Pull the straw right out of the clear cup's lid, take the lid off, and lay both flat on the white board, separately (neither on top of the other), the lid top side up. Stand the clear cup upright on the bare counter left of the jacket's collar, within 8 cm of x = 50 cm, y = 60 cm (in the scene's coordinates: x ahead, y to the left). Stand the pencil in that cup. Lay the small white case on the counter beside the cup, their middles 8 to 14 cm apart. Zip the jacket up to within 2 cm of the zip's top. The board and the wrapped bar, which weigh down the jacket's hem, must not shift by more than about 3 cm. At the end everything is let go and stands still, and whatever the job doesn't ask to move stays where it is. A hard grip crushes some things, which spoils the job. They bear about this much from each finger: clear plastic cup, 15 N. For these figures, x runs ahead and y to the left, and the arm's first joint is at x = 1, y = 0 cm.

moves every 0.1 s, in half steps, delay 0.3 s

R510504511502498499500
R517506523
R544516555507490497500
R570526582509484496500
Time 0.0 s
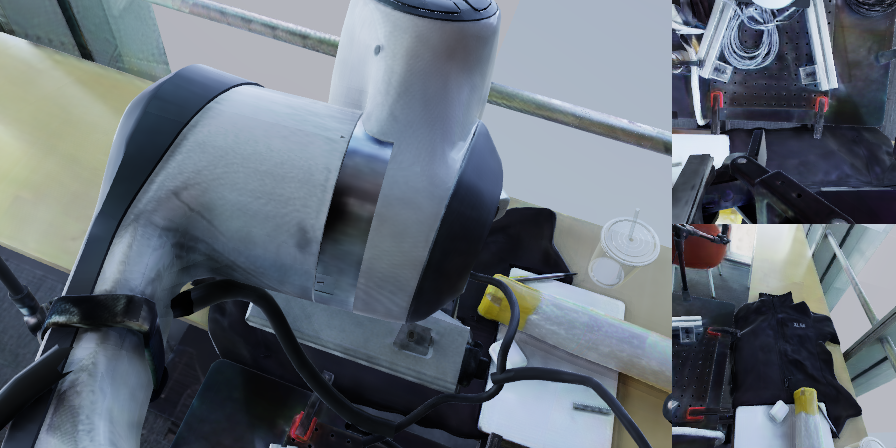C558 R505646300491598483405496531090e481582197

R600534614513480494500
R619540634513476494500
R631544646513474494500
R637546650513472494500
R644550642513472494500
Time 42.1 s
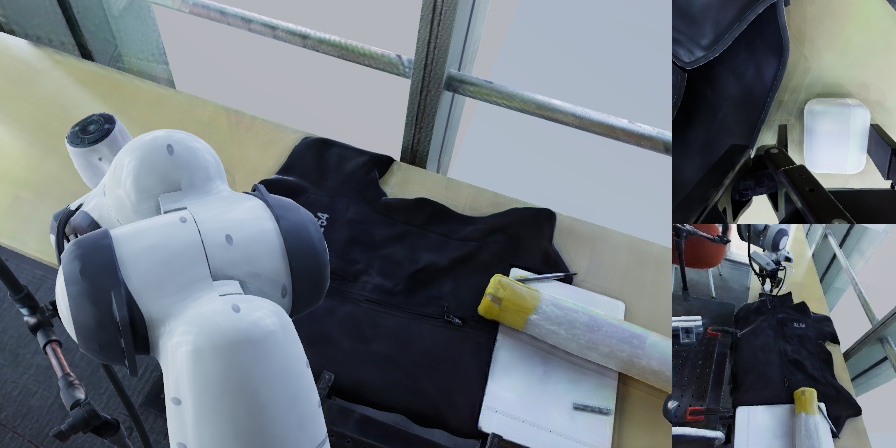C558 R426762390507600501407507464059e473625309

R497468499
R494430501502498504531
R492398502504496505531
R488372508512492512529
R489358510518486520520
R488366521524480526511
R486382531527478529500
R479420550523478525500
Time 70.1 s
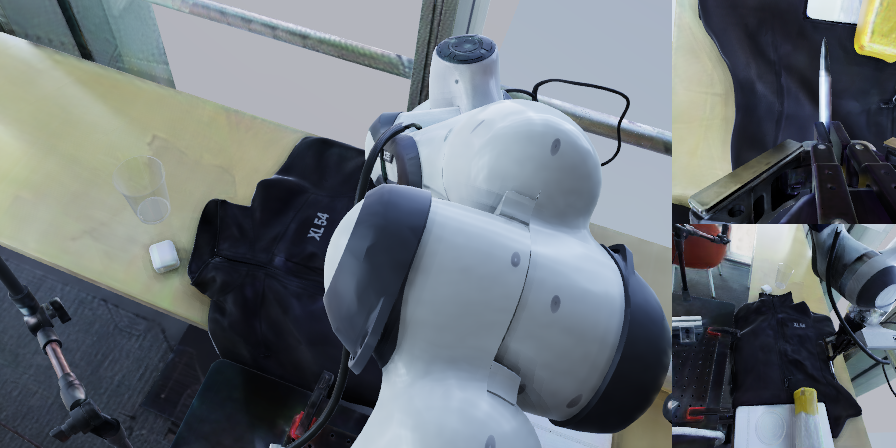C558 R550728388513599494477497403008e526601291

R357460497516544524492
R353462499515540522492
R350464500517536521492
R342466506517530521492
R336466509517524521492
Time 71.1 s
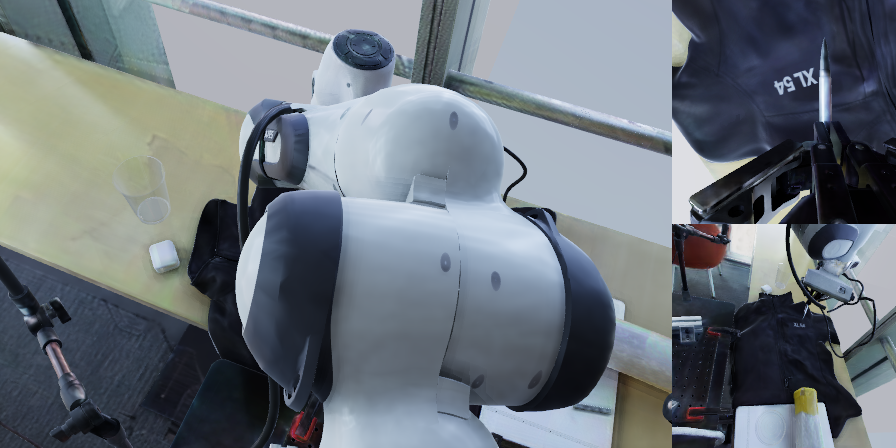C558 R492720397483598514436500423008e514593289

R315486539519500522492
R316488541518500525492
R315488548518500525492
R325488552517500523492
R335488554517500523492
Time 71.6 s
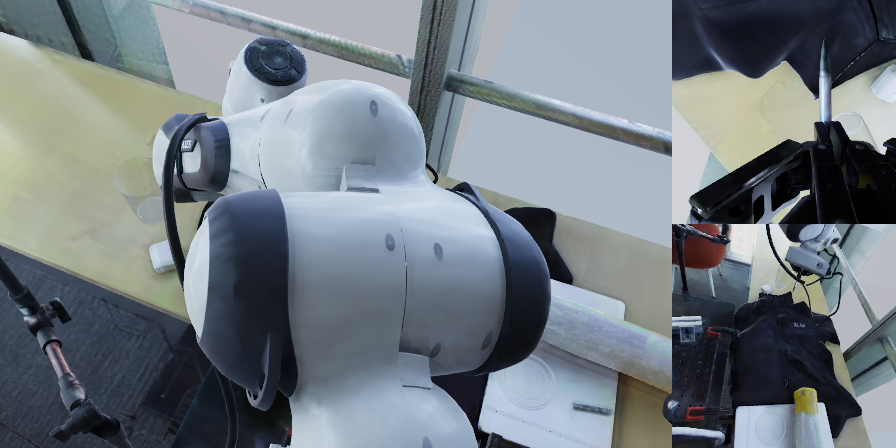C558 R458716403472593525435501424008e506595292

R364490549514500520492
R389492546512502516492
R426494540510502511492
R450494535508502507492
R474494525504502505492
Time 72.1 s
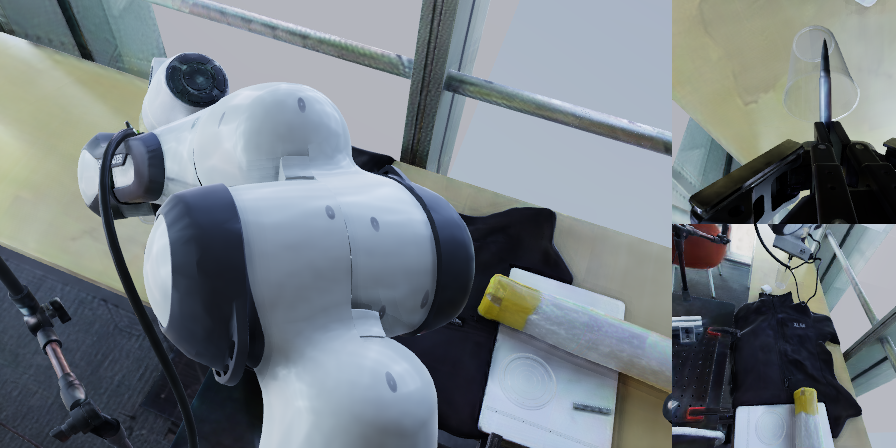C558 R426714408460585534435500424008e498602299

R490494520
R498494514
R500494513
R498494510
R498494510
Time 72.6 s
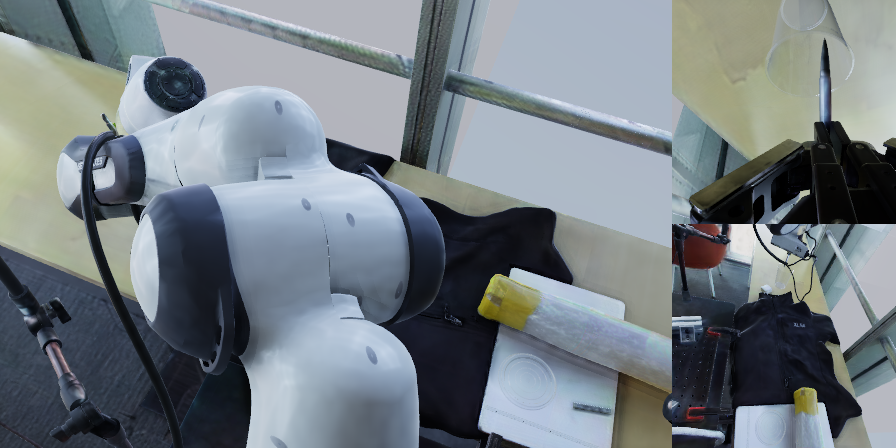C558 R418714412457582537434499425008e494606302

R499496507
R498498505
hold
hold
hold
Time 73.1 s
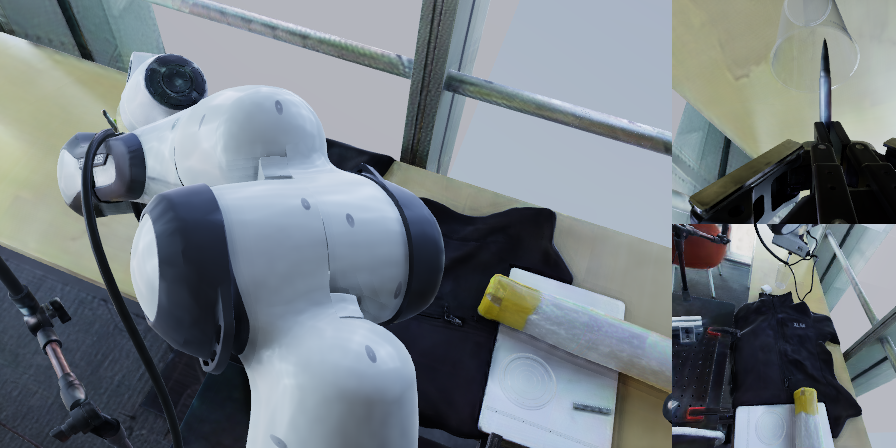C558 R418713413457582538434500425008e494606303

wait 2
R494500505503498501492
R485502511504498505492
R465506530510498511492
R447510547514498516492
R449530542514498516492
R461550534511498515492
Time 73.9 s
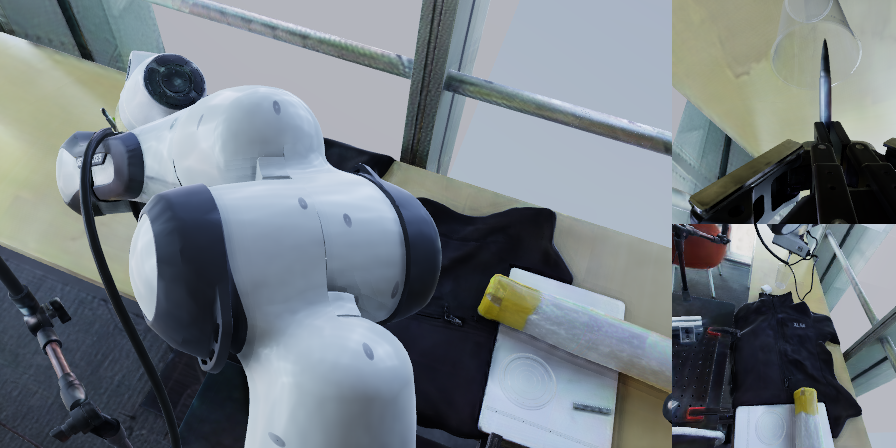C558 R417713414456581539434500425008e494607303

R480568518507498510492
R494578507505498506492
R503580501504498505492
R507578497
R510568498
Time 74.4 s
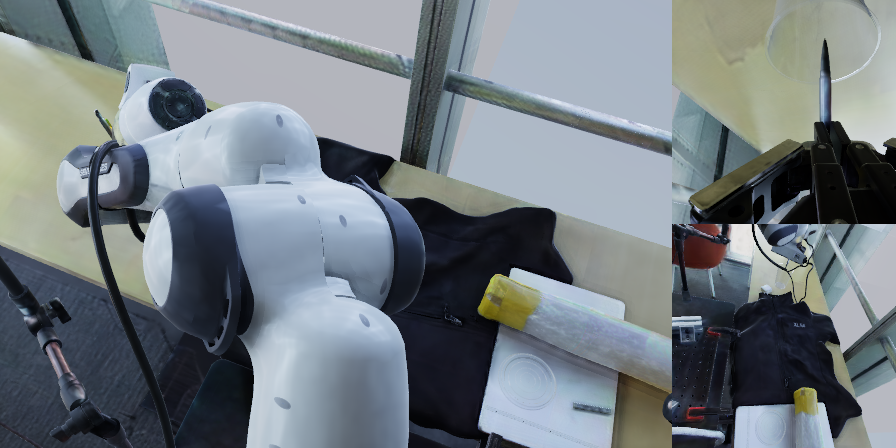C558 R411721419451576543434500425008e493617309

R511556499
R510544502
R508534503
R505518502
R504506503
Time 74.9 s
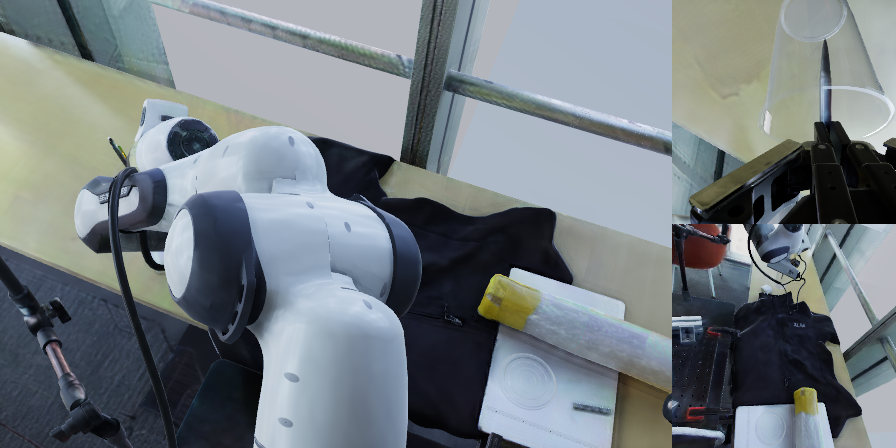C558 R413736417450575543434499425008e494626313

R502496504
R503492505
R502492504503498501514
R503494501503498501512
R502496499501500502512
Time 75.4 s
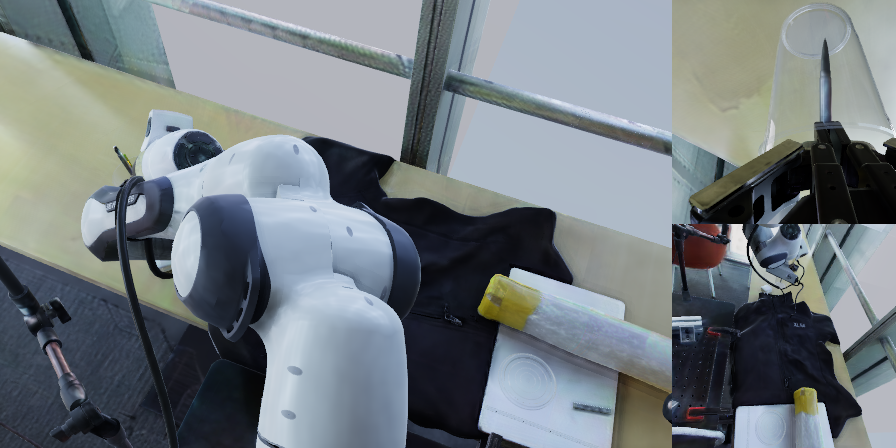C558 R413740417450575543434499425008e494630314

R498496496
R496498495
R496500495
R497500495
R500500496
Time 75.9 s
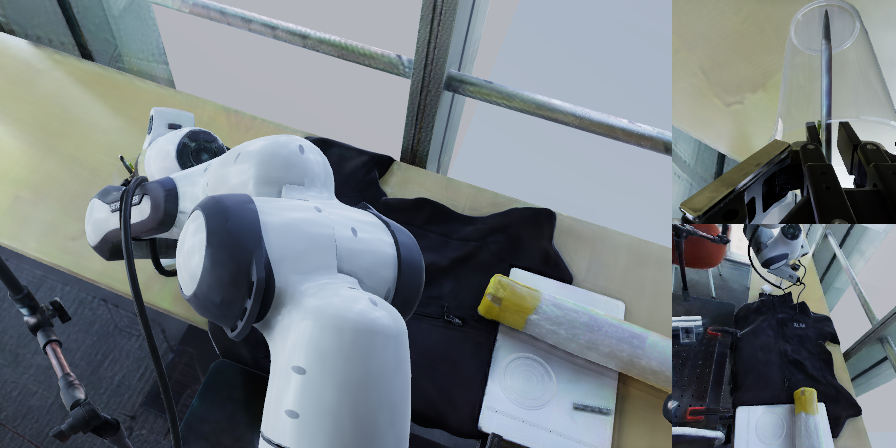C558 R414740418450574544434501425020e495630314

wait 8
R504492498
R506486495
R516470486
R525456477
R536438469
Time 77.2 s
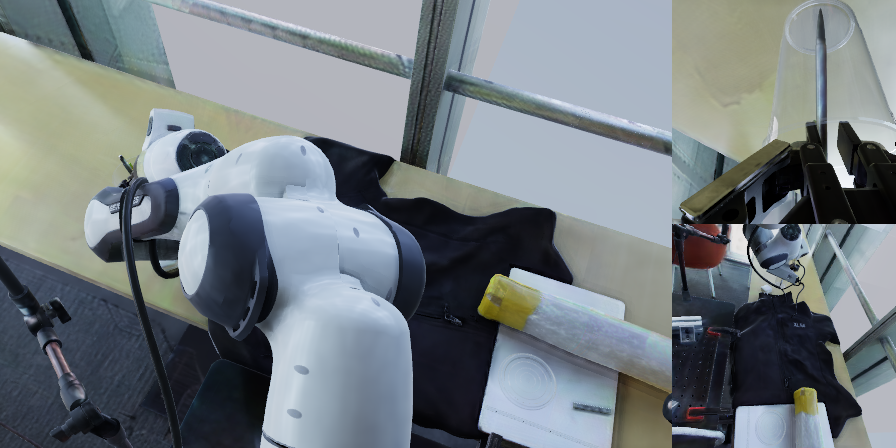C558 R413740417449574544434500425020e496630314

R546424461
R582434444492494488510
R615448430486490480510
R650466414479486470508
R672476405475482465500
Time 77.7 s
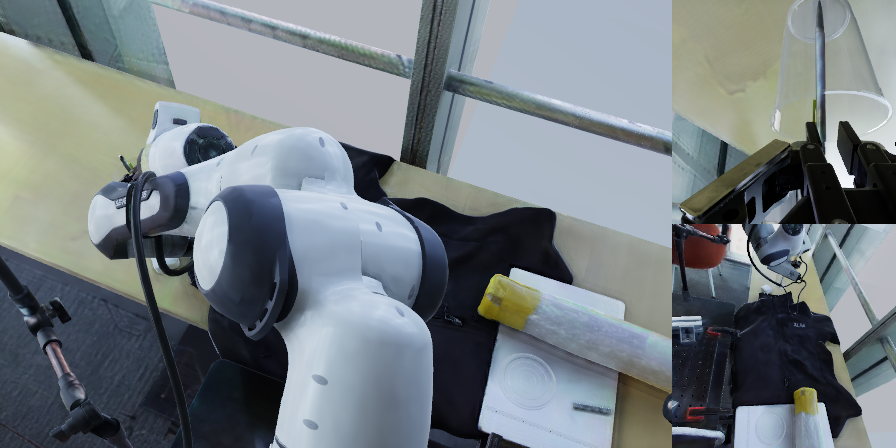C558 R417732415449573545434500425021e501624311

R681482401473480462500
R683484400473480462500
R681492401474480459500
R678498405474482459500
R678506409475482457500
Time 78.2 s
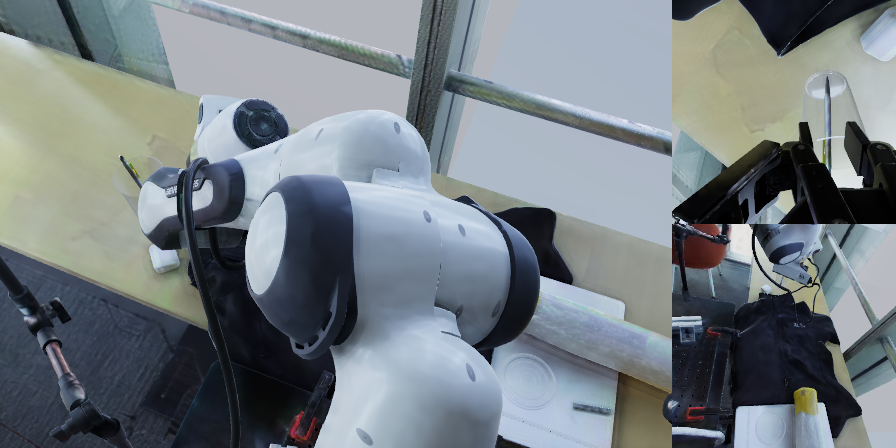C558 R444727403458585532439500421030e513608302

R683514414474484455500
R685518419475486452500
R685520424475486452500
R684520426477486451500
R681520430475488452500
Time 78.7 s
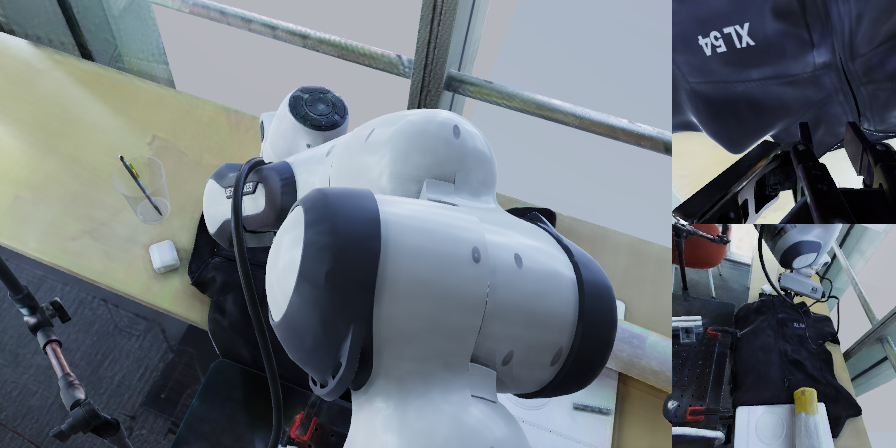C558 R478731387478596514446500416030e518597291

R679518433476488454500
R677516434476490454500
R667514441477490456500
R658514445478492457500
R631508458483494464500
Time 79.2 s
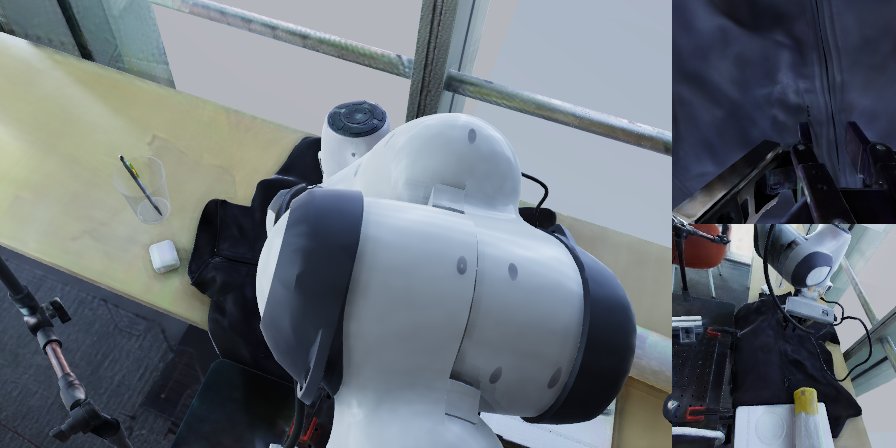C558 R513739372506600498453501412030e517594288

R608508471485494469500
R573506486489496476500
R549504497492498484500
R526502508495498489500
R513498514497498493500
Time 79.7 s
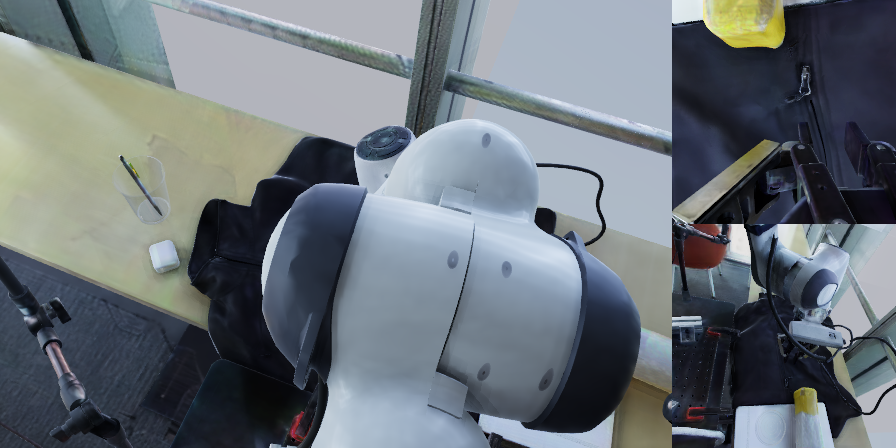C558 R541743360528595487457500410030e517594289

R509496518497500495500
R505496520
R505496520
R505496520
R504498518
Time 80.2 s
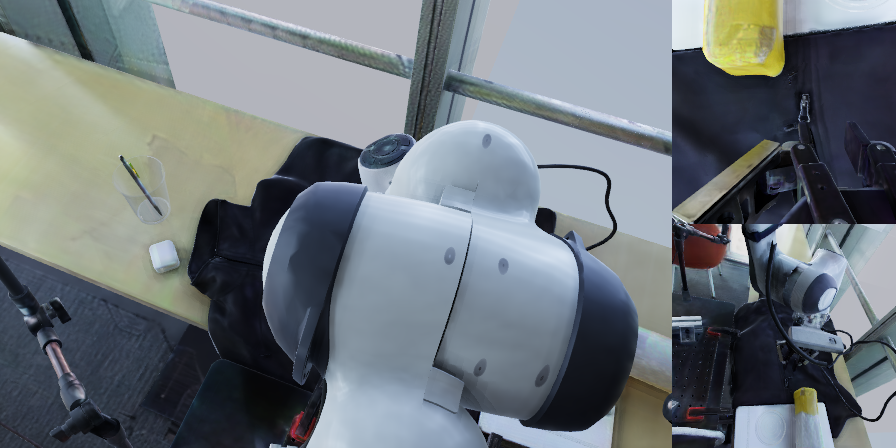C558 R545744358532594485458500409030e517595289

R502500514
R502502508
R501504502
hold
hold
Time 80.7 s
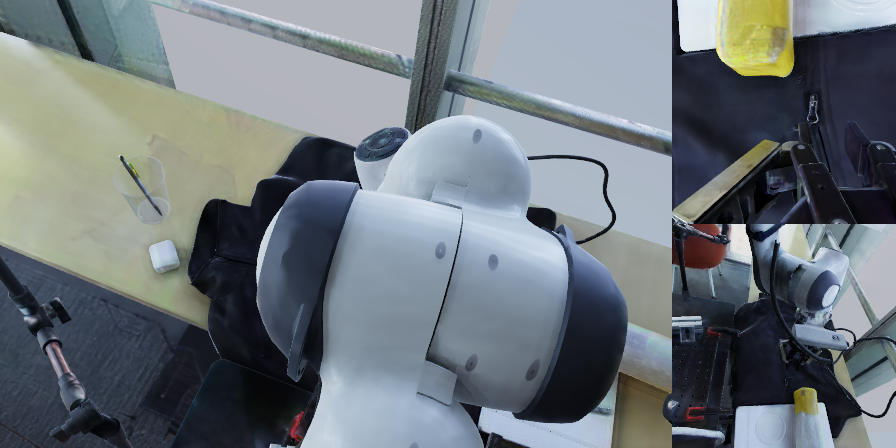C558 R546743360534593485458501409030e516596290

hold
R497498499
R497498499
hold
hold
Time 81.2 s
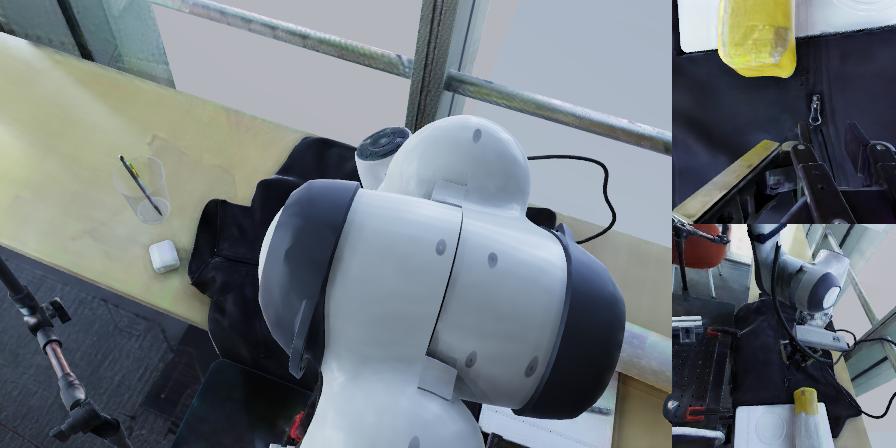C558 R546744361534593484457500409030e517596291

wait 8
R501504497
R503508496502498504500
R509526496504498509500
R516544492507498514500
R524564489509500518500
R526578485508500521500
R524582486506500517500
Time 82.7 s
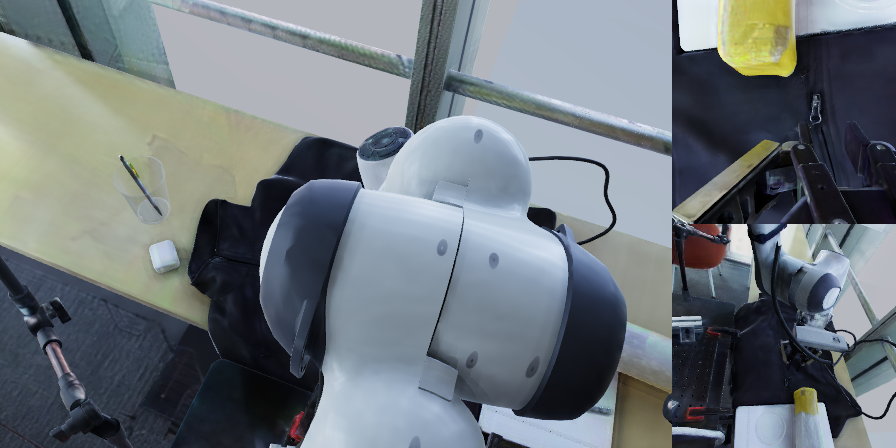C558 R546744361533593485458500409030e517597291

R519578489505498511500
R514566496503498507500
R510556502
R509538509
R510526511
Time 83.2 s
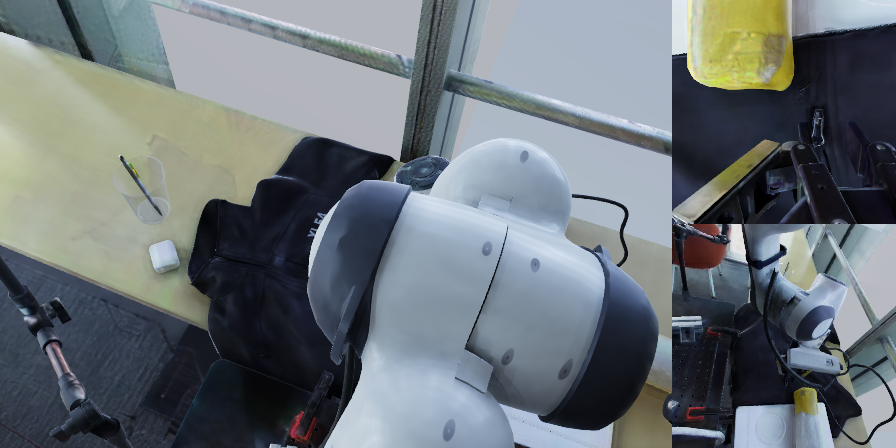C558 R550755357524596488457499410030e524601293

R511518510
R511514508
R511514508
R509514505
R506512504502498499470
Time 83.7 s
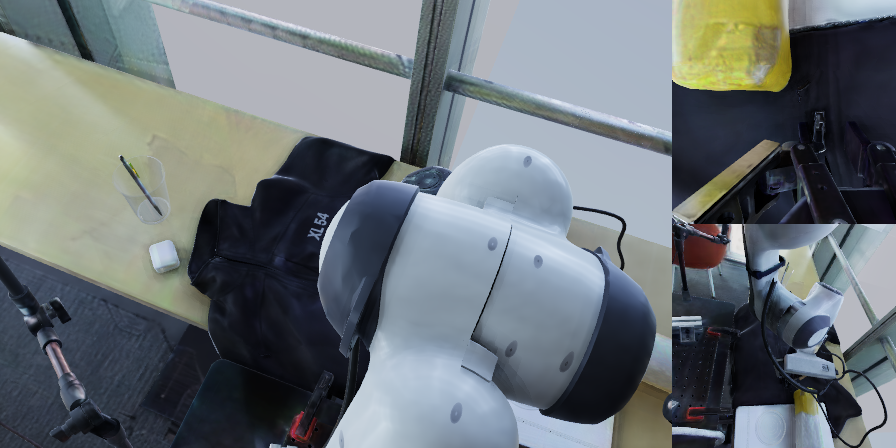C558 R550759357523597488457499410030e525604294

R502508504502500499470
R501502502499502498472
R498498501499502498482
R498496501499502498488
R498496501499502498488
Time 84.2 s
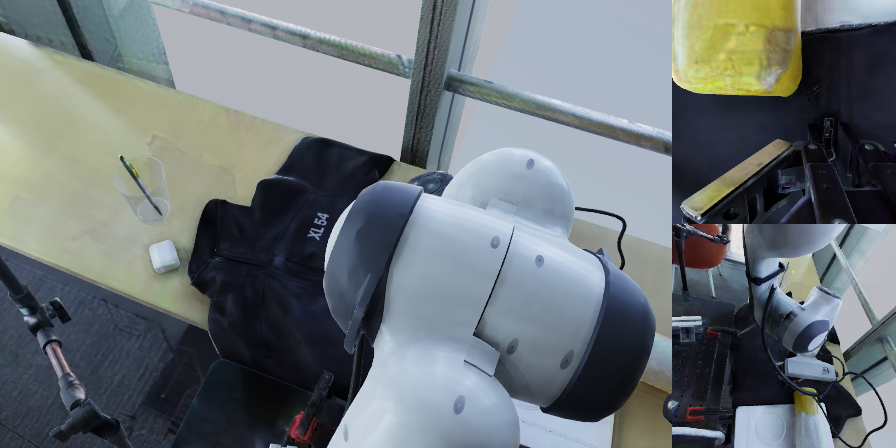C558 R552761358523597489459500409015e526606295

R498496501499502498488
hold
hold
hold
hold
hold
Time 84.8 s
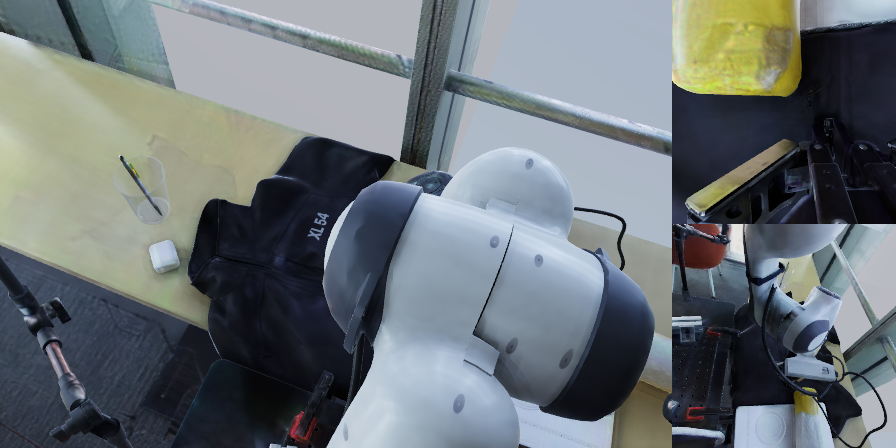C558 R551761358523597489458500409011e526606295

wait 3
R496496502
R488496503
R470492507
R452488511
R429484518
R413480521
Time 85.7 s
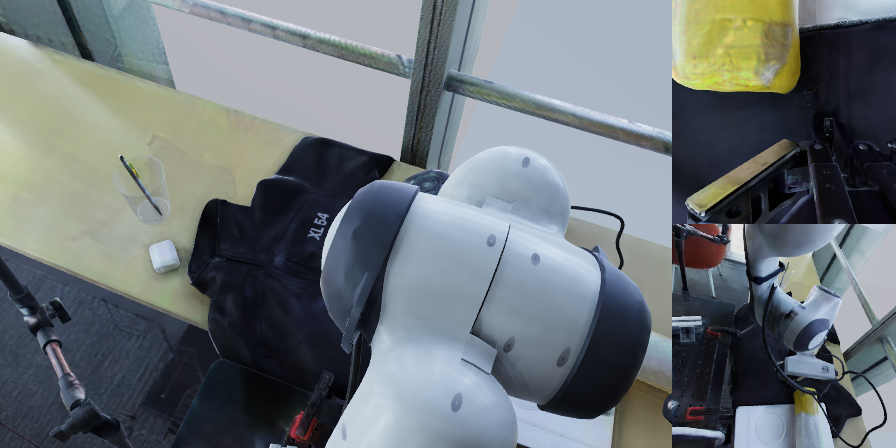C558 R551761358524596489458500409011e525606296

R389478528
R373476531502496504490
R361476535502496504490
R356476537502494504490
R355476535502494504490
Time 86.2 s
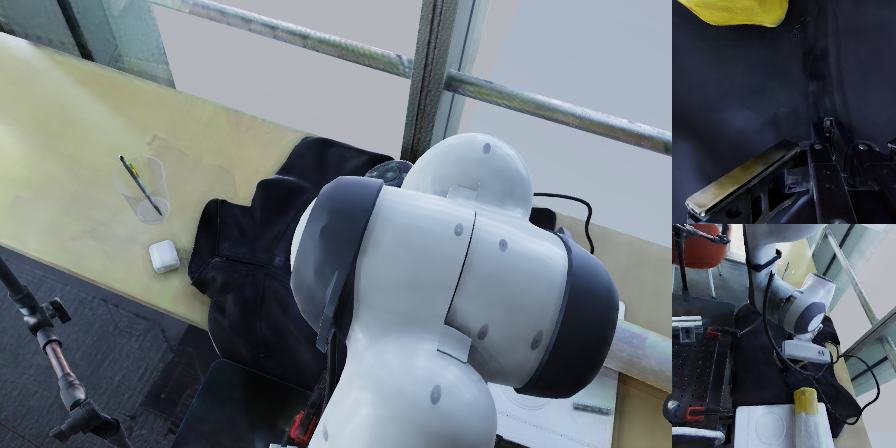C558 R538760362525596488458500409011e520605298

R357474534499494503490
R359476534499494503490
R359476534498494501490
R360480535496492502490
R358484536496492502490
